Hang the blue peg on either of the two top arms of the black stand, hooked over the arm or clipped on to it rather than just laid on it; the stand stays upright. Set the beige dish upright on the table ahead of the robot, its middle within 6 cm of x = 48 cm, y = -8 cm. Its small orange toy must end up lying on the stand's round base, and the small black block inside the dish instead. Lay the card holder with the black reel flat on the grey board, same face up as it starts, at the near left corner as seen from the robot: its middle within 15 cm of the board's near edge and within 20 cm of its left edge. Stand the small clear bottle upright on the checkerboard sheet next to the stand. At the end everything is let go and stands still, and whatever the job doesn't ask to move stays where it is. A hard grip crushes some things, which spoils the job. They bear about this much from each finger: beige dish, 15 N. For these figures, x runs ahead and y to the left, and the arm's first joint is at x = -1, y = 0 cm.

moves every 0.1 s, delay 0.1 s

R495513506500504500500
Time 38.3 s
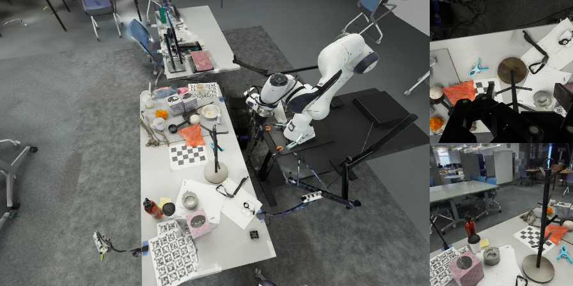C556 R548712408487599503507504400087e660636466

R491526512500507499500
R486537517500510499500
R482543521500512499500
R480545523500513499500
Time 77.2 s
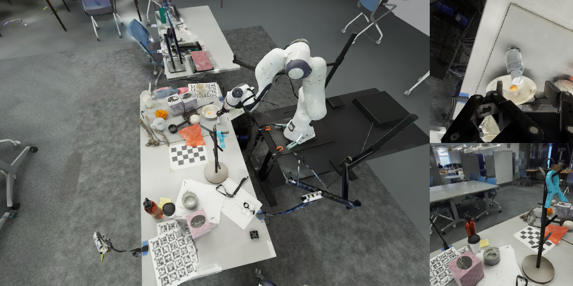C556 R512790509477591533418500443065e601648473

R499509500
R500507498
R500506497
R501505497
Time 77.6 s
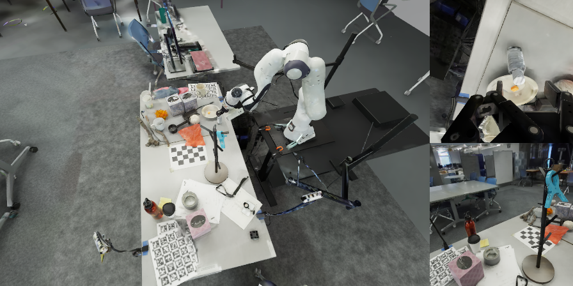C556 R512791510477592533418500443065e600649473

R501505497
R501505498
R501504499
R500502500
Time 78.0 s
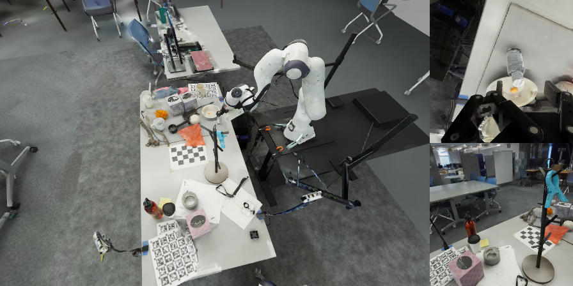C556 R512792509477592532418500443065e599649474

hold
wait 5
R498514504500501499500
R496528509
R494536512
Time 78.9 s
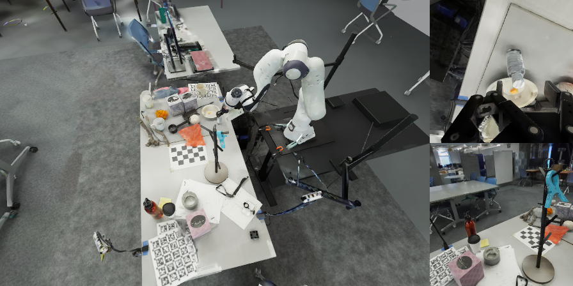C556 R512793510478592532418500443065e598650474

R492540513
R490538514
R489535514
R489528512
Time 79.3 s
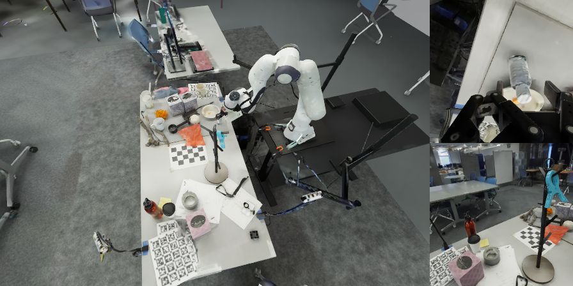C556 R511803512479593531418501442065e590656474

R491522510
R492516508
R493512507
R495507506
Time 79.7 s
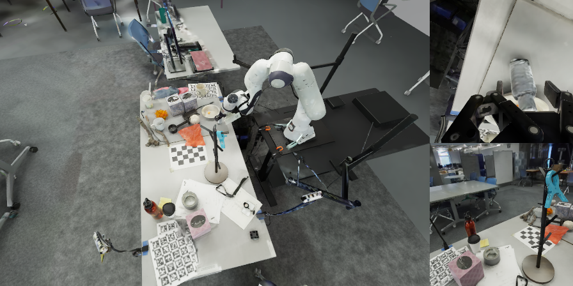C556 R509810515479593531418501442065e584662474

R497503504
R498500503
R499499502
R499498502501501502460
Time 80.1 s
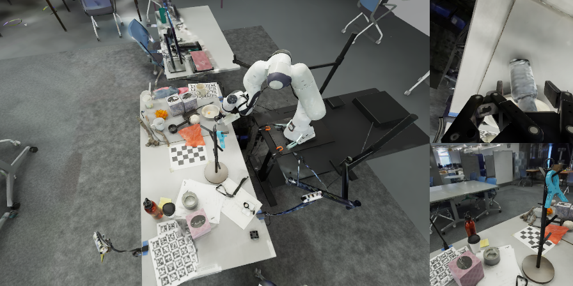C556 R508812515479593531418501442065e583664474

R499499502501501502460
R500499502501501501460
R500500500501501500460
R500500499501500500460
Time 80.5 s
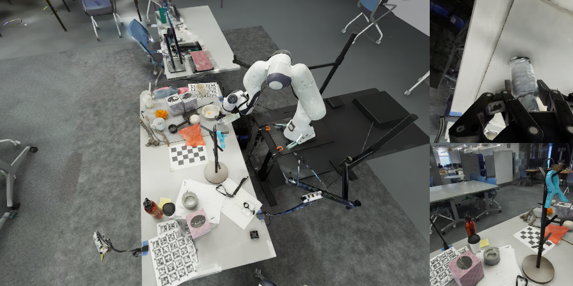C556 R508812516478592532418500443040e583664474

R500500499501500500462
R500500500500500500463
R500500500500500500463
hold
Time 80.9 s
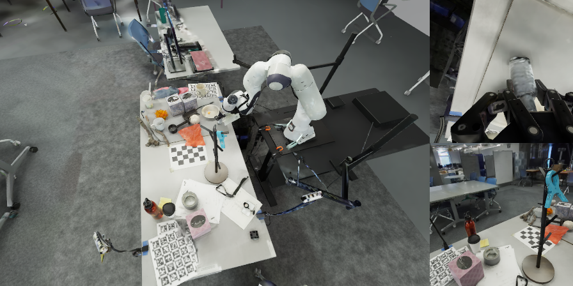C556 R508812516478592532418500443037e583664473

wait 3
R500490501
R500480501
R500470501
R502462500
R504466500
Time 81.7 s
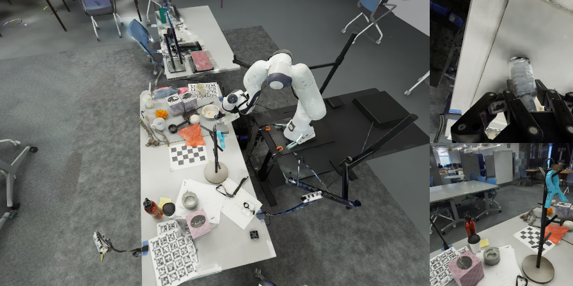C556 R506809516477592533417499444037e584663474

R508475498
R512485497499499497490
R513492496499499497490
R513494496499499497490
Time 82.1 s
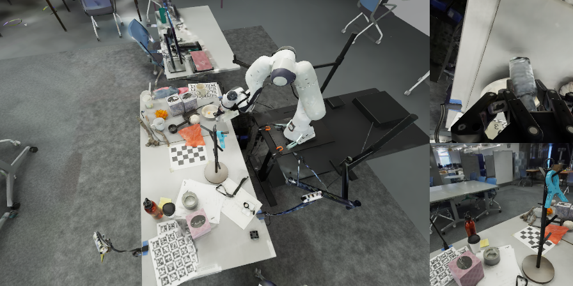C556 R505803517476591533417499444037e587659475

R511494497499499497490
R509493497
R506493498
R504495499
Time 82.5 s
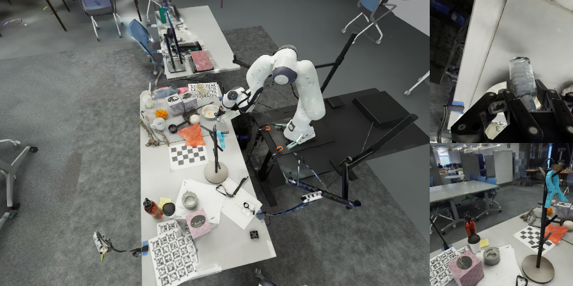C556 R507802516478592532417500444037e589658476

R502498500
hold
R499503501
R498503501
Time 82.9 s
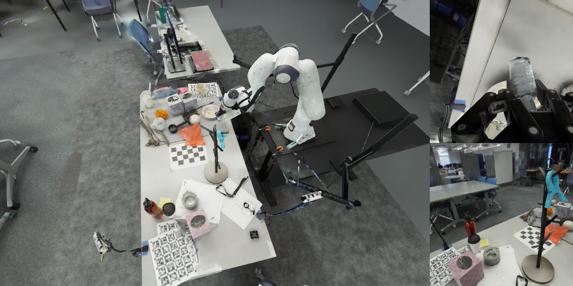C556 R508801516478592532418500443037e591656476

R498503501
R498503501
R498503501
R498503501
R498503501
R497502501
R497502501
R496501501
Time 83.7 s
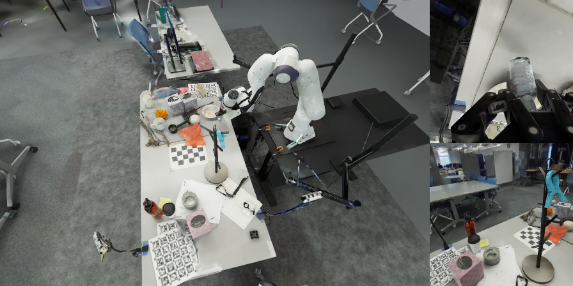C556 R509801516478592532418501443037e590657476

R496500501
R496500501
R497500500
hold
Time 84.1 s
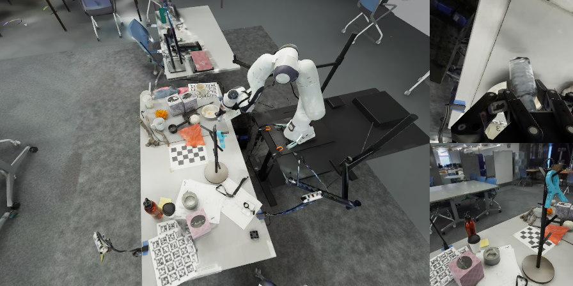C556 R508802516478592532418501443037e590657476

hold
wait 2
R494497486500496500490
R487495472500491500490
R481492460500486501490
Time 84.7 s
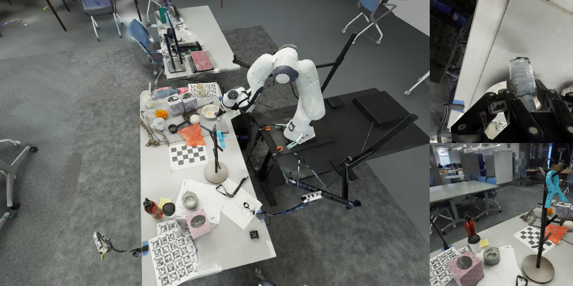C556 R507802515478592532419500442037e590657476

R485492467500487500490
R485491466501486500490
R484490466501485500490
R482488462501483500490
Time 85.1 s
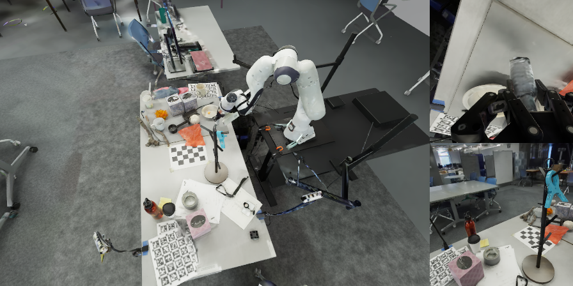C556 R501801504474592528426499433037e589657474

R486489470501486500490
R486489468501485500490
R485489467501484500490
R483488461501482500490
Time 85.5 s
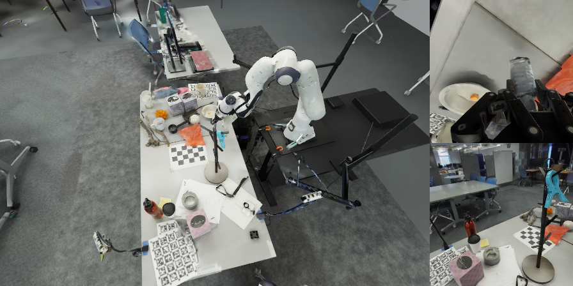C556 R496799494470592524436499423037e589657473

R487490470501486501490
R486492470501486500490
R484494469501485500490
R481495463501483500490
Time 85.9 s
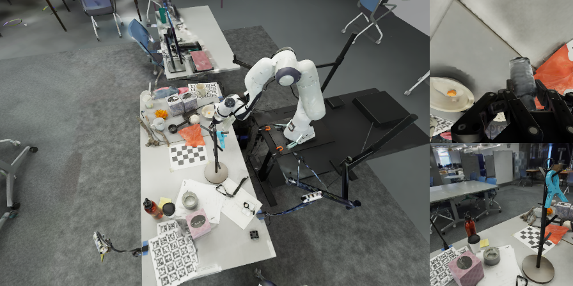C556 R491797483466592520448499415037e589658471

R485498472501487500490
R484502472501487500490
R482505470501485499490
R478506464501483499490
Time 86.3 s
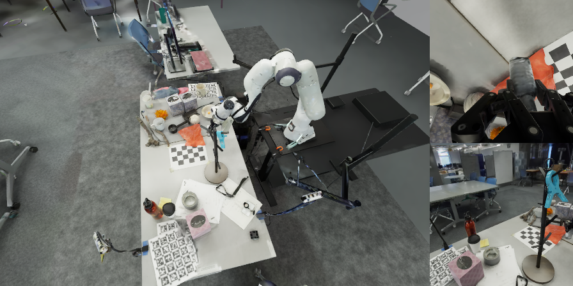C556 R486796473463592515460499408037e588659471

R482505472501487499490
R481507472502487499490
R480509471502486499490
R477511466502484499490
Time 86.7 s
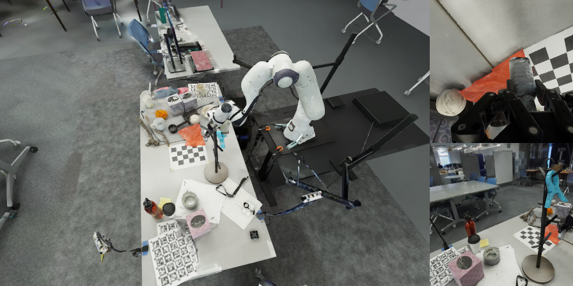C556 R481797463461592509473498404037e585662471

R481510474501487498490
R480511473501486498490
R478512471502485499490
R477513468502484499490
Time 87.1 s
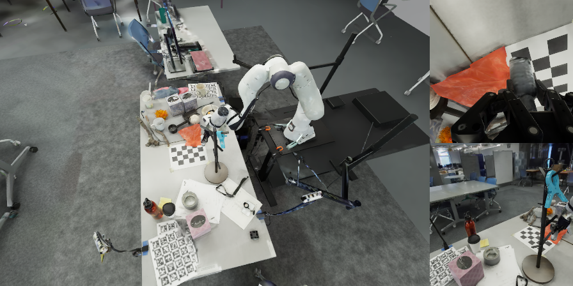C556 R475799453461592504486498401037e581666471

R482512474502487499490
R484515477501489499490
R486517482501491499490
R488517485501492499490
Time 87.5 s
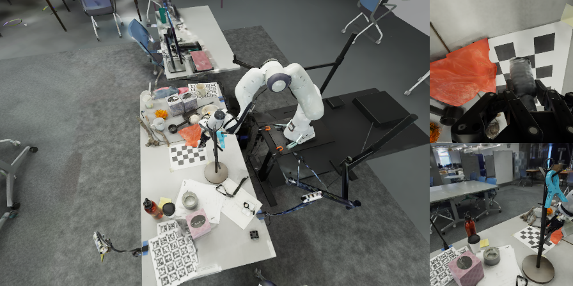C556 R470802445460592499498499400037e577672472

R490515489502494499490
R493515493502495499490
R496514496502497499490
R498513498502498499490
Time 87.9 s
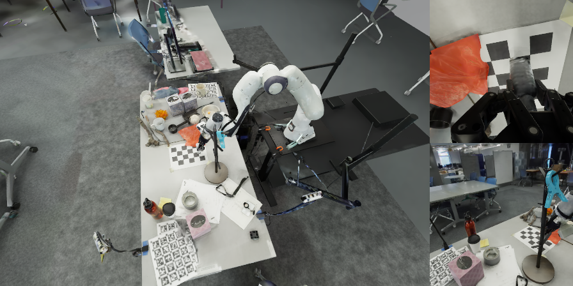C556 R467806441460592497503498400037e574676472

R499513498
R499512498502498499490
R499512498502498500490
R499512498502498500490
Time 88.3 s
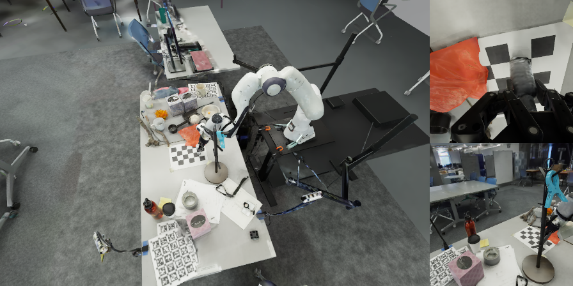C556 R467810441461592497503498400037e573679472

R499509498502498500490
R499506498502497500490
R498503498503497501490
R499501498503497501490
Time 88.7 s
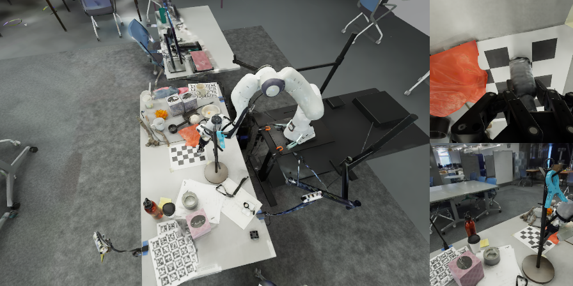C556 R467812441462592497503498400037e572680472

R499501498502498501490
R499501499502498501490
hold
hold
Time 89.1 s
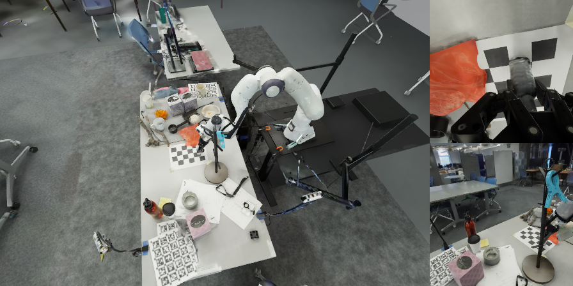C556 R467812441462592497504499400037e572680471

hold
hold
hold
hold
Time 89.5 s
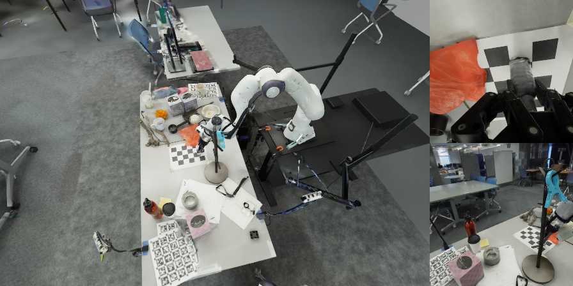C556 R467812441461592498505500400037e572681470

hold
hold
hold
R501500499500500500526
R501500499500500500526
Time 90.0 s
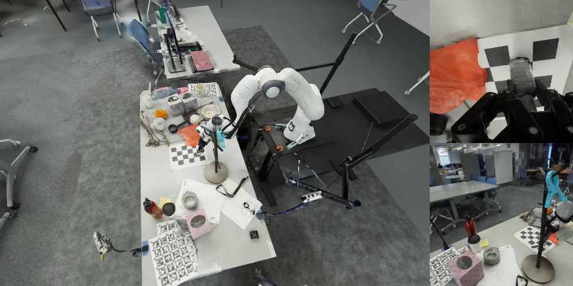C556 R467812441461592498505500400037e572681471

R501500500500500500526
R501500500500501499519
R501500500500501499510
hold
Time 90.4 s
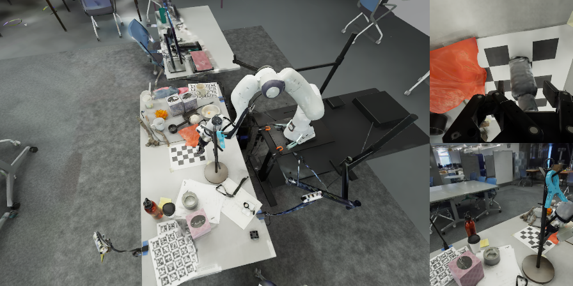C556 R467812441461592498506500400062e572681471

hold
hold
hold
hold
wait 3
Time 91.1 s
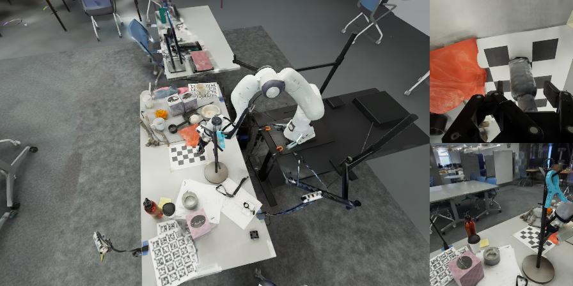C556 R467812441461592498505500400063e572680471

R508482501
R516463502
R525448507
R535438513
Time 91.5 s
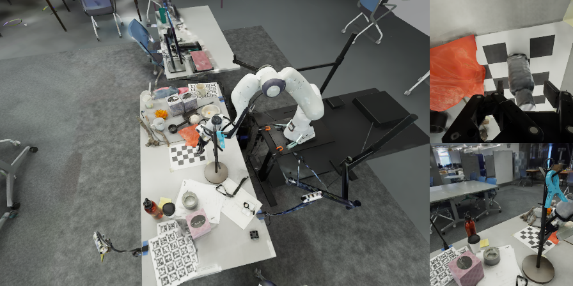C556 R466809440461592497505499400063e573678471

R539451528508500497500
R541468541515500495500
R536484538516499495500
R530496540517498495500
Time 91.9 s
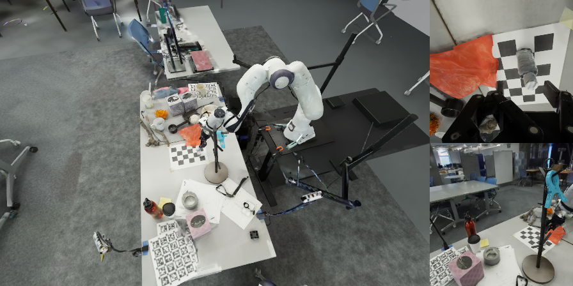C556 R472796447462593504502505400063e581667473

R525504543518498495500
R522507547519499496500
R516504535514499498500
R515503535514500498500
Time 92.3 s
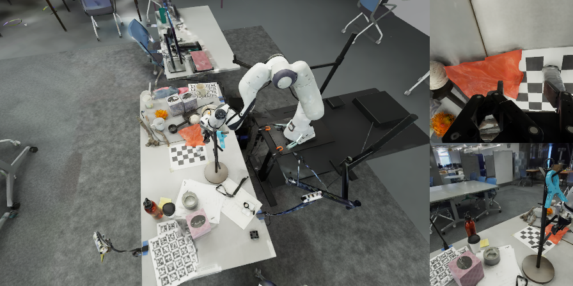C556 R478798459468593519504521402063e583664470

R515503537516500497500
R516504543518500497500
R513502532514500498500
R512503533514500498460
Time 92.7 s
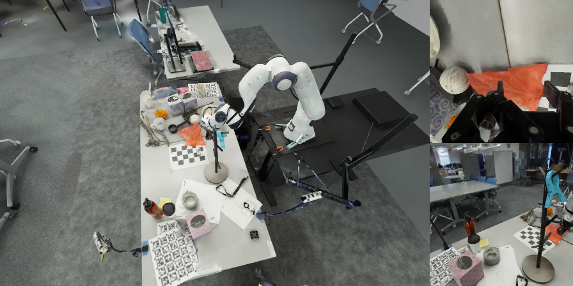C556 R481800471471590533504535407063e583664468

R513505536515500497460
R514508542517500497462
R515510545518500496472
R514511546519500496482
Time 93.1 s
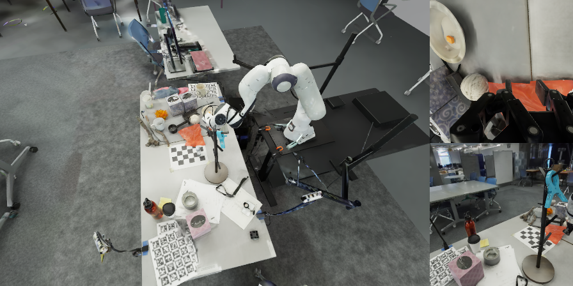C556 R485802482475585546504549413036e582665467

R513510544519499496492
R511510544519499497500
R509509544519499497500
R507508542518499497500
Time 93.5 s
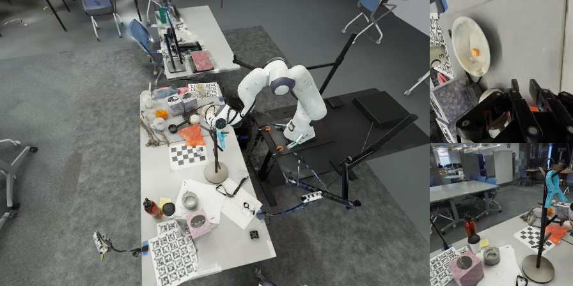C556 R491805496481576562506564423022e580667464

R502506531514499498500
R500505526512498498500
R499504522511498499500
R499503521510498499500
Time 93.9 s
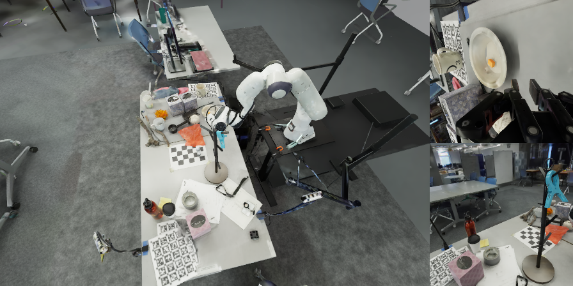C556 R494807506484568572508573432022e578671463

R499503519509498499500
R499502516508498500500
R498501513507498500500
R497501511506498500500
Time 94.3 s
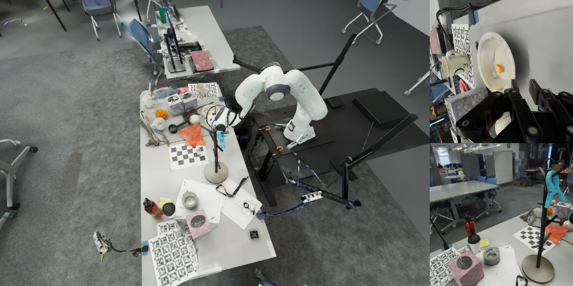C556 R495808512486563577509578438022e576674462

R497501510506498500500
R497501510505498500500
R497501510505498500500
R497500507504498500500
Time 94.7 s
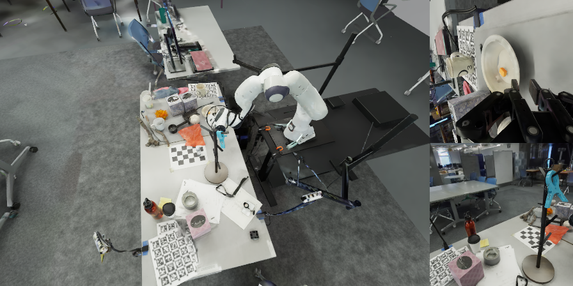C556 R496809514487560579510580441022e575675461

R496500505503497501500
R495499502503497501500
R495499501502497501500
R496499501502498501500
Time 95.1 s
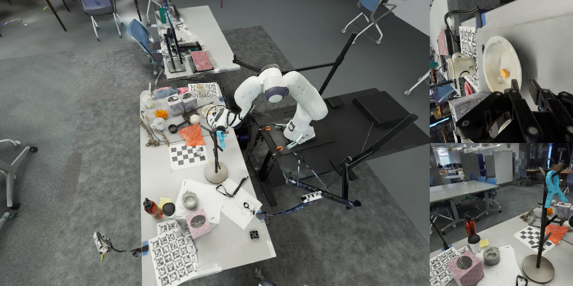C556 R496809516487558580510581442022e575676461

R496499501502498501500
R497499501
R497500500
hold
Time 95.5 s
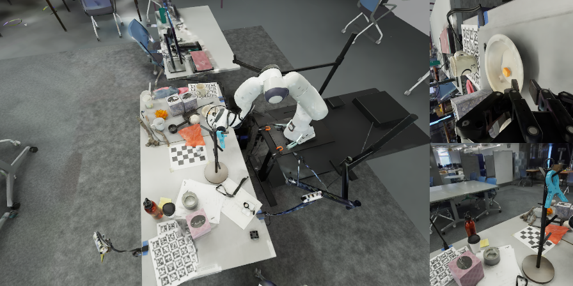C556 R495809516485557581510582444022e575676460

hold
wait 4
R499508506
R497514512
R495520519
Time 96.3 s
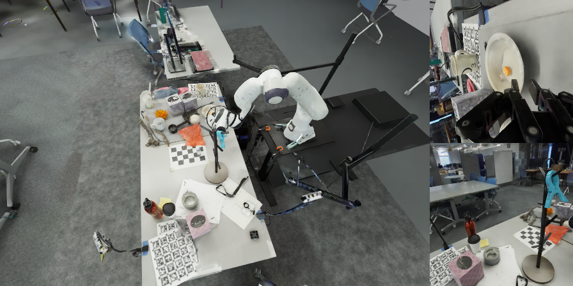C556 R495809516485556581511583445022e574677460

R494524522
R493523521
R493520519
R494516515
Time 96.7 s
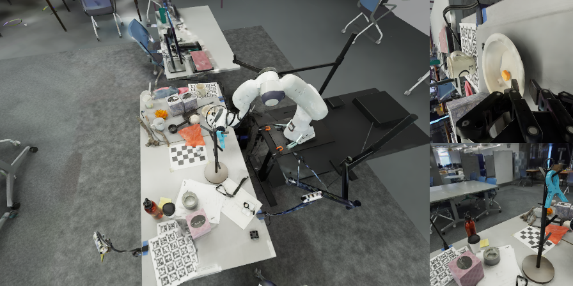C556 R494814522485556581511583445022e572682461

R494513513
R495510511
R495509511
R496507511
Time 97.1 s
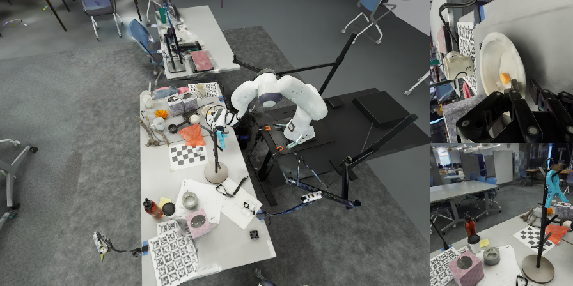C556 R493818526485556581511583445022e570685463

R496506511
R497505509
R498504506
R499503503
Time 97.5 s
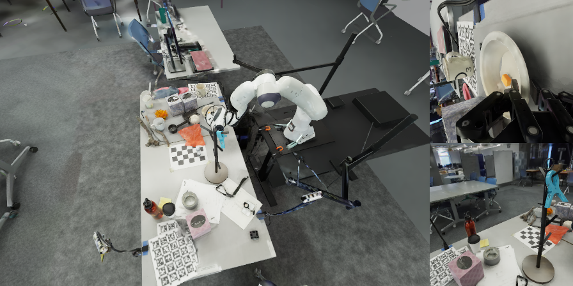C556 R492819528485556582511583445022e569687464

R499502501
R499502501498500500490
R500502501498500500490
R500502501499500499492
